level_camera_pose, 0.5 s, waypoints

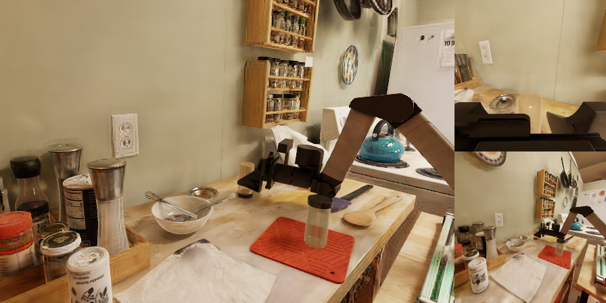R 66 283 810, -91 -6 41, 41 1 91, 74. Camera 336, 1 23 97, 100 -3 0
R517571453409494541541501591074

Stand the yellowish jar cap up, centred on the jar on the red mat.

R517571453408494539539500592033
